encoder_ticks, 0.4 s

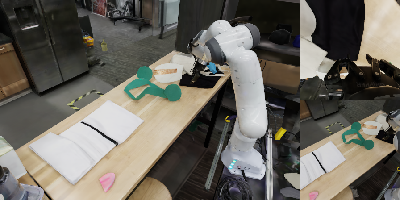R joints 3 23 -59 -122 53 129 -106, 386 -437 48, 30 9 -95, -27 96 1, 65. Camera 132 776 838, 34 -70 -63, -90 -44 1
2082,2311,1373,657,2646,3516,846,65

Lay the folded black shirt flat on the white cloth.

2062,2329,1394,660,2670,3525,821,65
